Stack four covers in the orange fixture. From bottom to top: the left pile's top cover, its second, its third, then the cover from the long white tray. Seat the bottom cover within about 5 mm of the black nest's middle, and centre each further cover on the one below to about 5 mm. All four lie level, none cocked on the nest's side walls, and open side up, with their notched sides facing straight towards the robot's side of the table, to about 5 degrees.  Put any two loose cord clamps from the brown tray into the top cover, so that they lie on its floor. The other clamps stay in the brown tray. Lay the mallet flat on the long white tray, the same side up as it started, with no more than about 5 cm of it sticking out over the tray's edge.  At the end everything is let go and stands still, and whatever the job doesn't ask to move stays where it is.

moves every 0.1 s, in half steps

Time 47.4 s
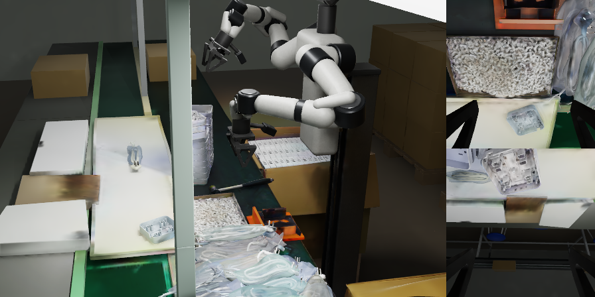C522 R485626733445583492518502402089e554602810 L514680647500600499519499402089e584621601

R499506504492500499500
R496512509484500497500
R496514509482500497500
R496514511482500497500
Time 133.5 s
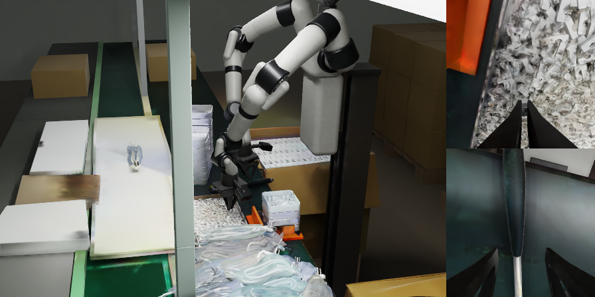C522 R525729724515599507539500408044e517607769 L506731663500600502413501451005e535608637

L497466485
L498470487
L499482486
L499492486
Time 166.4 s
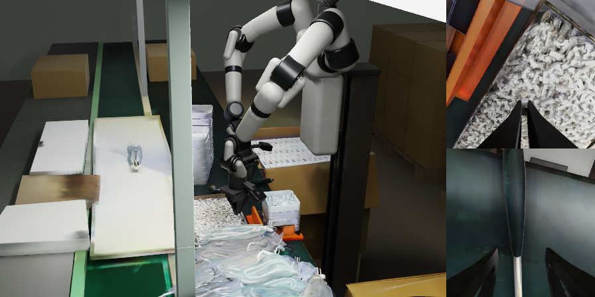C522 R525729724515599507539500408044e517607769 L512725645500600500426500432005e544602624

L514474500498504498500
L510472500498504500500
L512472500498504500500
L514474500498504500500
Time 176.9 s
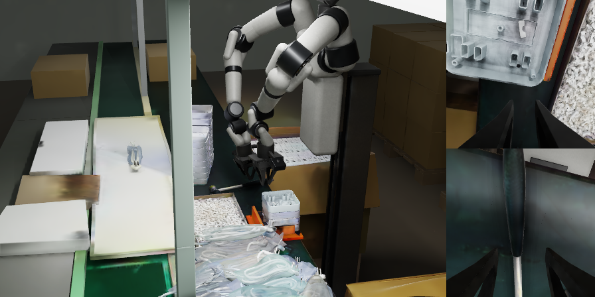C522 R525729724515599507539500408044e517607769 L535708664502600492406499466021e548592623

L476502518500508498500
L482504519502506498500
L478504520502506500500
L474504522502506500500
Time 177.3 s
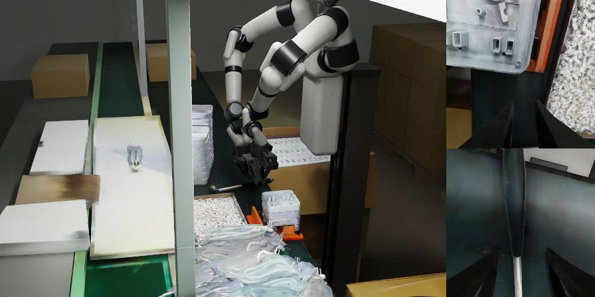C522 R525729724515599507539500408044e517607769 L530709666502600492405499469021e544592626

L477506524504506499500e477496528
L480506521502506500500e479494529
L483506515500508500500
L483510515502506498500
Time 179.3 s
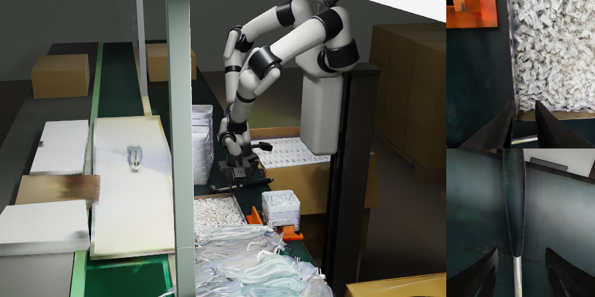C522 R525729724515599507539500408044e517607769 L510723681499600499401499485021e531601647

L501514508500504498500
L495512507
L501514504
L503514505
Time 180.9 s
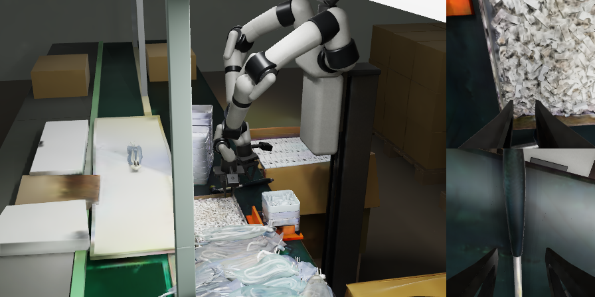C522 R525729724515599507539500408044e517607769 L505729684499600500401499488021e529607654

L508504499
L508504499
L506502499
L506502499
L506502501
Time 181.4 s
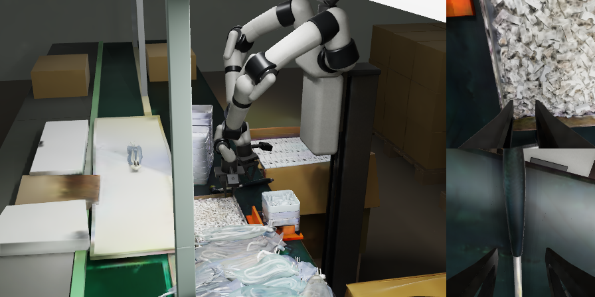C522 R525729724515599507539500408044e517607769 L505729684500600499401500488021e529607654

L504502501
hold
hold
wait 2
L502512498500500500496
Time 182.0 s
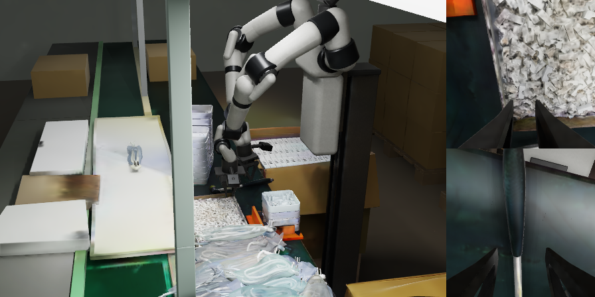C522 R525729724515599507539500408044e517607769 L506730684500600499401500489020e529607654

L504524499
L504520499
L502516502
L496518501
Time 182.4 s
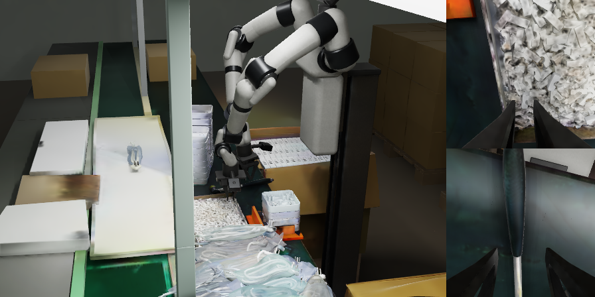C522 R525729724515599507539500408044e517607769 L507734684500600499401500489017e529610655

L498518500
L500514500
L500506502
hold
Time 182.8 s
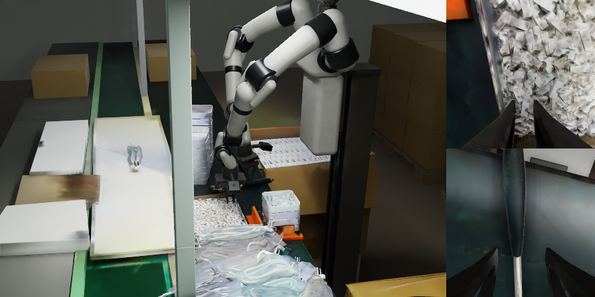C522 R525729724515599507539500408044e517607769 L507736684501600499401501489017e529612655

L498502502500500502483
L498502500500500502483
L500502500500500500495
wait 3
L500490500
L500478500
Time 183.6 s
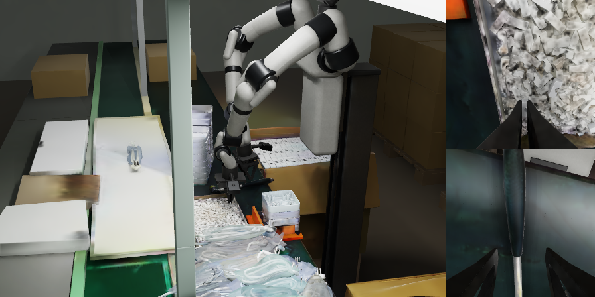C522 R525729724515599507539500408044e517607769 L507735685501600500401501490005e529612655

L500468500
L491462496
L488462490
L487462496
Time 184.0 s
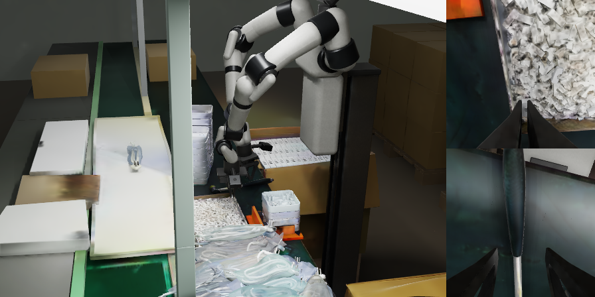C522 R525729724515599507539500408044e517607769 L508730684502600500400502491005e529607654

L488466498
L488478500
L490490498
L492494499
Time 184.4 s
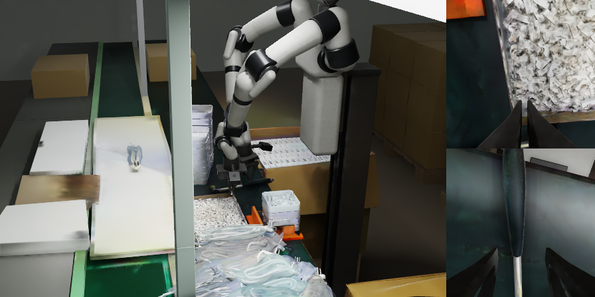C522 R525729724515599507539500408044e517607769 L508727684501600500400501491005e529604654

L492494499
L492494501
L492494501
L492494501
L496496499
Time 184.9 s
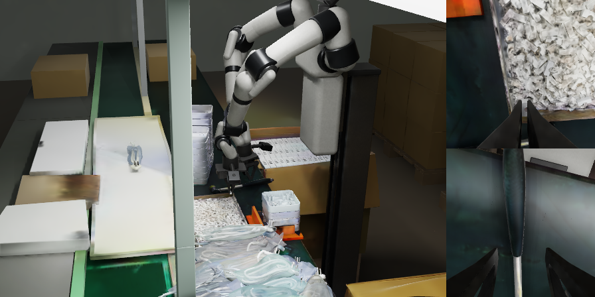C522 R525729724515599507539500408044e517607769 L507727684501600500401500490005e529604653

hold
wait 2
L507492495
L514484488
L517480483498498502496
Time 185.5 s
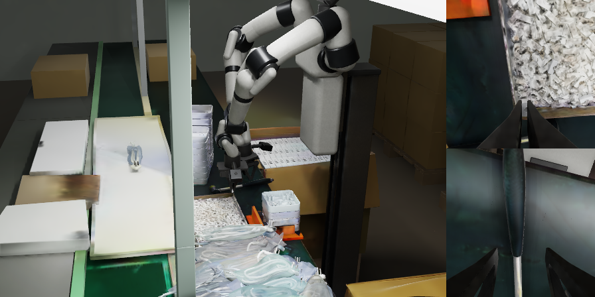C522 R525729724515599507539500408044e517607769 L509724684500600500401500489005e529602652

L516480480
L518480481496498499496
L518482481
L518482481
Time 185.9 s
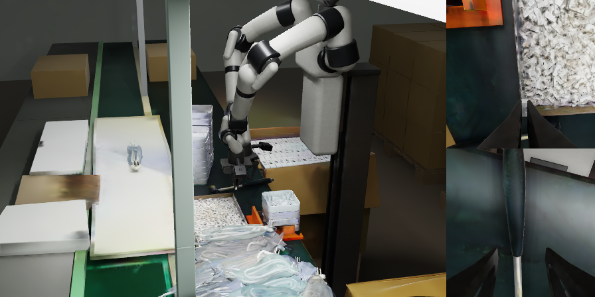C522 R525729724515599507539500408044e517607769 L512720682500600499401500488005e530597650

L515488482498498500496
L518490481
L520488479496498499496
L525486476
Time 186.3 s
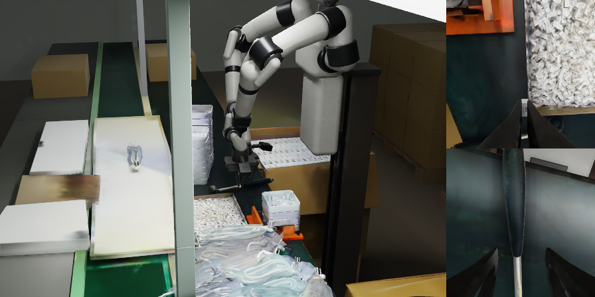C522 R525729724515599507539500408044e517607769 L515717679500600498401500487005e532594647

L523486476496498499496e513490474
L523486476e513492472
L518486481498498500496
L519486483
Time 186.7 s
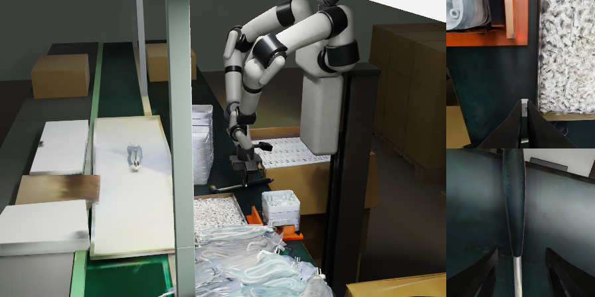C522 R525729724515599507539500408044e517607769 L520714676501600497401501485005e534591643

L513488486
L515492482496498501496
L522494480
L531494477e515496474
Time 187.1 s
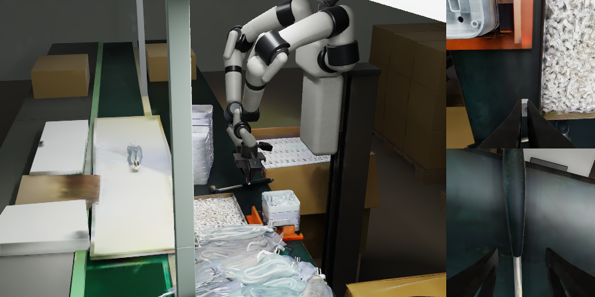C522 R525729724515599507539500408044e517607769 L523712674501600495401500484005e535589641

L527492474496498499496e515496470
L521492475
L521492483
L524492482498500500496
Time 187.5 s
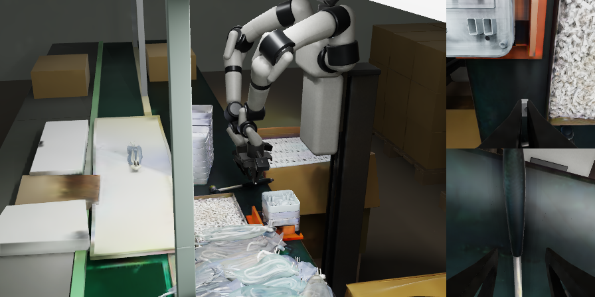C522 R525729724515599507539500408044e517607769 L528710670501600494402500482005e538587637

L518494481
L520498481
L524498480498498500496e514502476
L529498475496498497496e517504473
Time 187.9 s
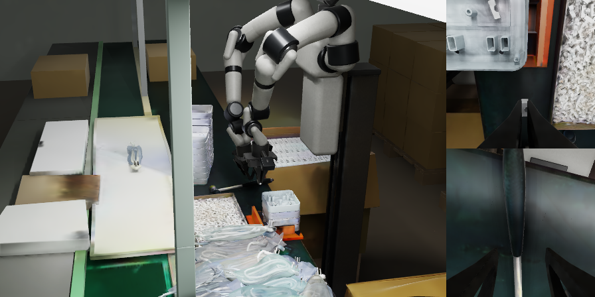C522 R525729724515599507539500408044e517607769 L532709666501600492402500481005e540586634

L525500476
L525500484498500500496
L528500483
L532500477498498498496
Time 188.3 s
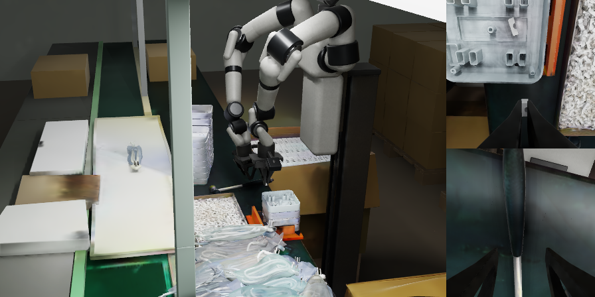C522 R525729724515599507539500408044e517607769 L537708663502600491402500480005e543585631

L520500481
L517500483498500500496
L524500482e516504480
L530502479498500500496e518506477
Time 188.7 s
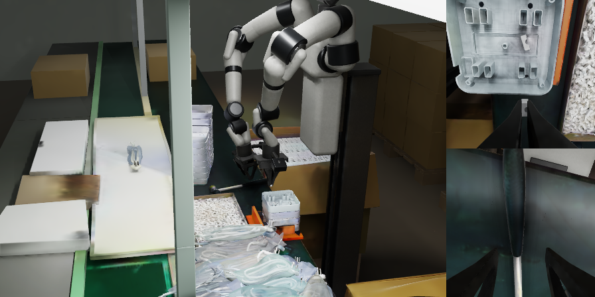C522 R525729724515599507539500408044e517607769 L540708660502599490402500479005e545584629

L527504476496498499496
L526504482
L529504483
L526502482498500500496
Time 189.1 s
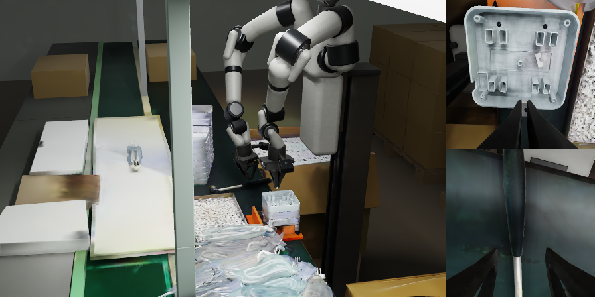C522 R525729724515599507539500408044e517607769 L545708657503599488402500478005e548584626

L521502483
L516502489
L514504488498500500496
L512506492e511510486
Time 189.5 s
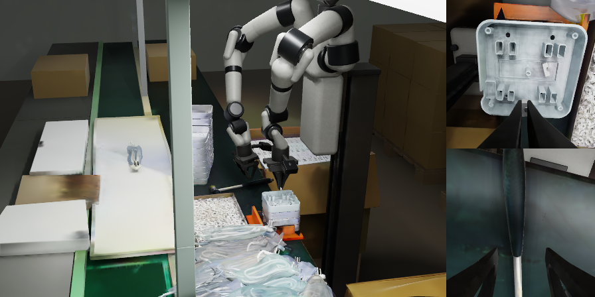C522 R525729724515599507539500408044e517607769 L547708655502599487403499477005e549584625

L516508491e511510486
L516508491
L513506494
L513506494500500498496
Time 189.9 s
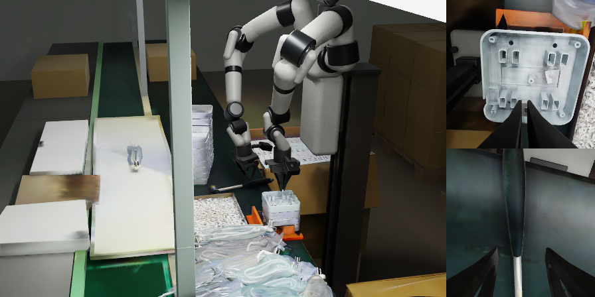C522 R525729724515599507539500408044e517607769 L548709653502599487403499477005e551585623

L515508495
L515508495
L516508493
L514508492498500500496
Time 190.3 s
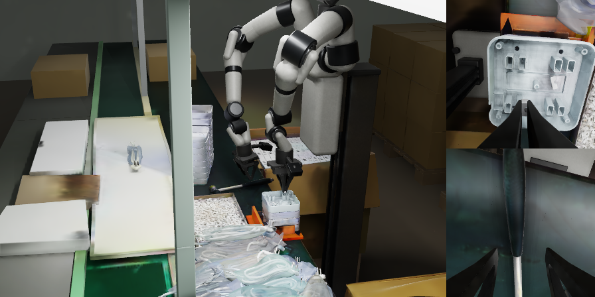C522 R525729724515599507539500408044e517607769 L550709652503599487403499476005e551585623

L513508494
L515508495
L518508493
L518508493
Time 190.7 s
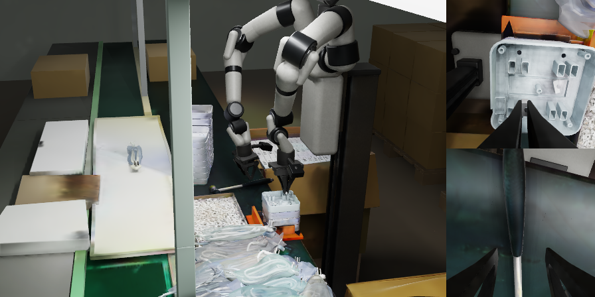C522 R525729724515599507539500408044e517607769 L551710651502599486403499476005e551586622

L516508493
L511506496
L509504497
L506504499
L506504499
L506504499
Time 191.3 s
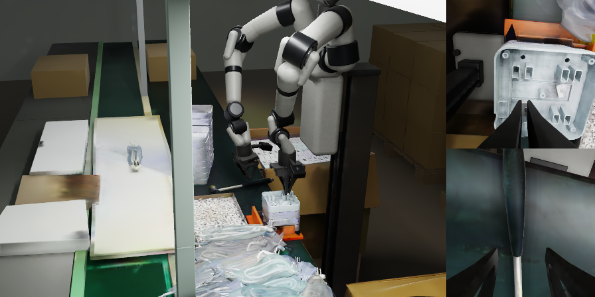C522 R525729724515599507539500408044e517607769 L552710650503599486403499476005e552586622

L508504499
L506504499
hold
hold
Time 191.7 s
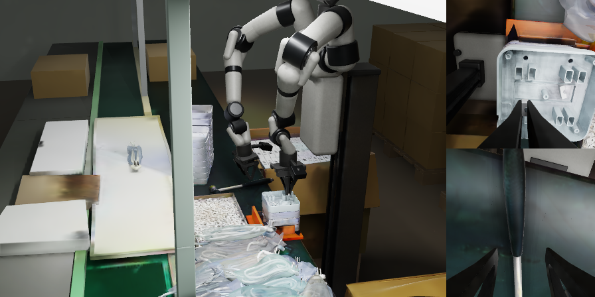C522 R525729724515599507539500408044e517607769 L553711650503599486403500476005e552586622

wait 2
L500506500
L500510500
L500512500
L496512497
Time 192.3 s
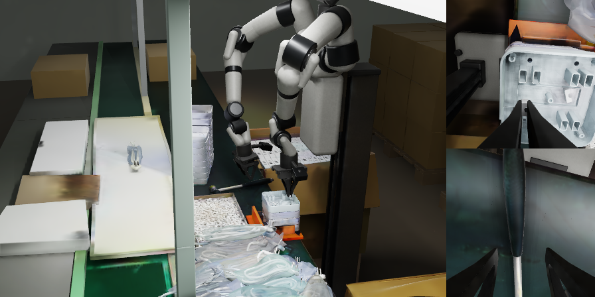C522 R525729724515599507539500408044e517607769 L554712650504599486403500476005e551588622

L498512500
L496508499
L496508501
L496508501
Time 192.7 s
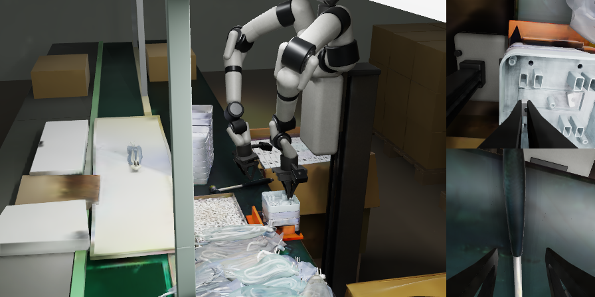C522 R525729724515599507539500408044e517607769 L554714650504599486403500476005e551589622

L496510501
L494510501
L494510501
L494510501
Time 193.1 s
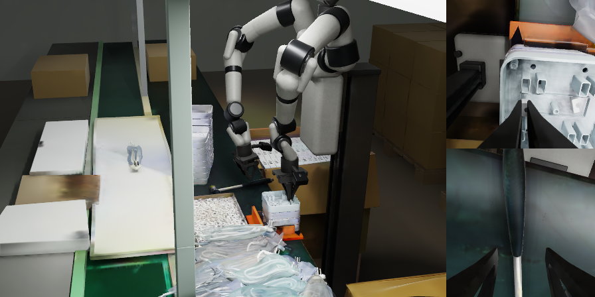C522 R525729724515599507539500408044e517607769 L555716650504599486403501476005e550591622

L493508503
L494508501
L493508503
L491506503
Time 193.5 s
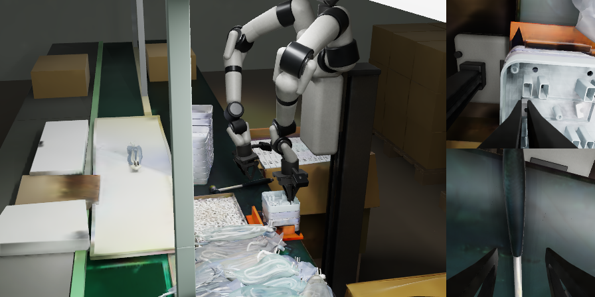C522 R525729724515599507539500408044e517607769 L555718650504599486403501476005e550592622

L491502503
L491500503
L489500502500500502514
L489500502500500502509
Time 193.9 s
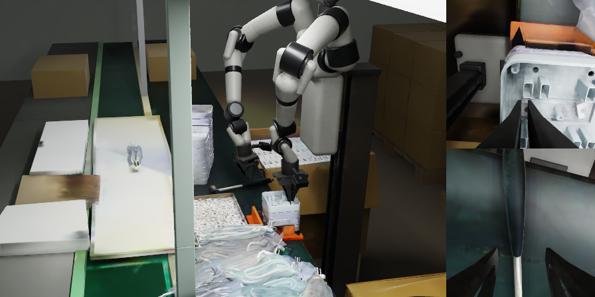C522 R525729724515599507539500408044e517607769 L555718650504599486403501476010e550593622

L489500502500500502507
L493500503
hold
hold
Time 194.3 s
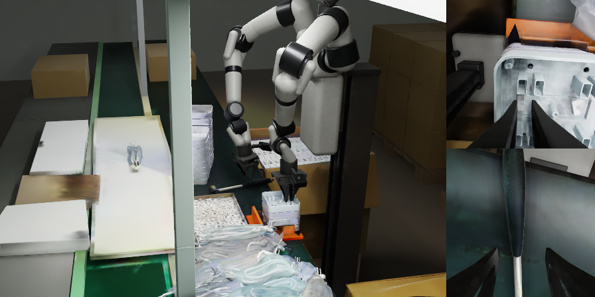C522 R525729724515599507539500408044e517607769 L554718650503599486403500476014e549592622

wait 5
R500510502 L500492500
R499522506500498500500 L500484500
R498530510 L502478498
R499524506498496500500 L502480498
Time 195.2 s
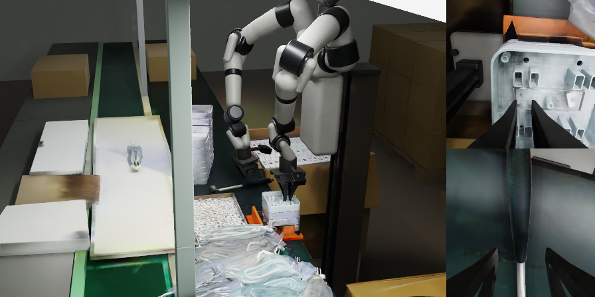C522 R524733725515599507540501408044e517610768 L552716651502599487403499477014e550591622

R502522502 L505476495498498498507
R502522500 L507470497500498498507
R504524503 L509464497501498496505
R502518500 L509474496
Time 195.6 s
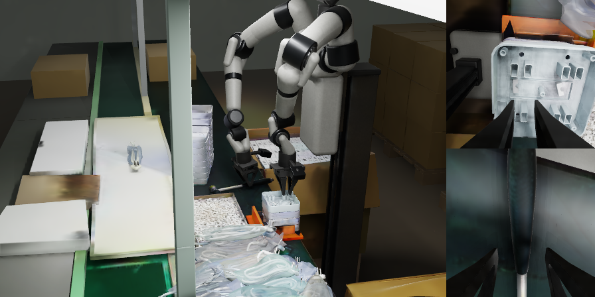C522 R524737725515599507541500409044e517613767 L552711651501599487403498477019e552586622

R500510500 L509476494
R500506498e503510507 L509472494
R500506498e503510507 L505466493
R500506500 L503466492
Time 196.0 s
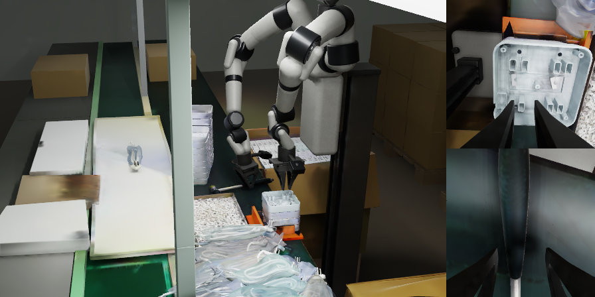C522 R525738724515599506542499409044e518615767 L551706651502599487403498476019e554581622

R501506508 L505466493
R497506508 L505468493
R497504506 L505478493
R497502504 L507490493
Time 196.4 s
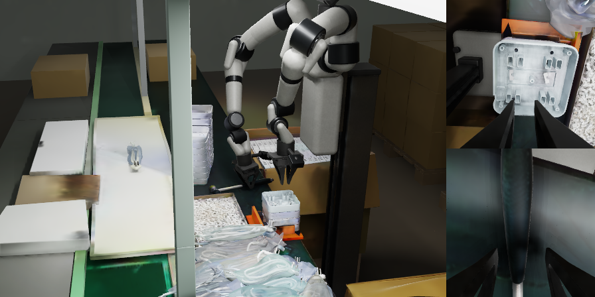C522 R525739725515599506542499409044e518615767 L550701650502599487403498476019e556577622

R497500504 L511496496
R498500502502500500460 L511496498
R498500502502500500460 L511496498
R498500502502500500470 L507498497
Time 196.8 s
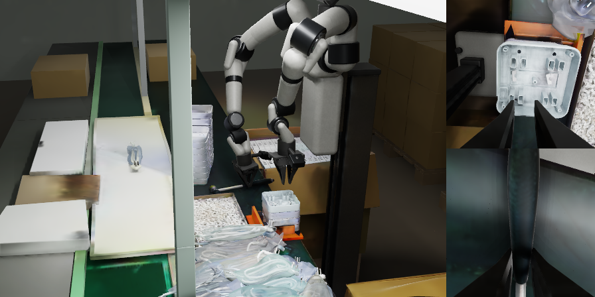C522 R525739725515599507542500409017e518615767 L551701650503599487403500476019e557577622

R498500502500500500484 L504498499
R498500502500500500484
R498500500500500500484
R498490500
R498482500
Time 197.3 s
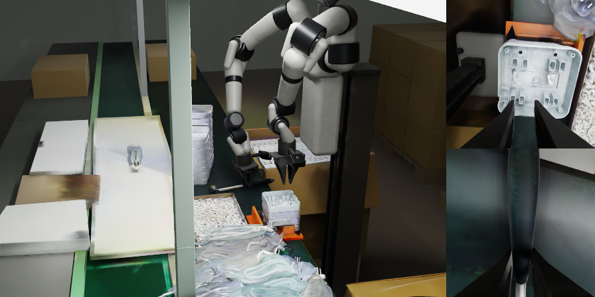C522 R525739725515599507542500409017e518615767 L551701650503599487403500476019e557576622

R500480500
R500478500
R504478499
R504478499
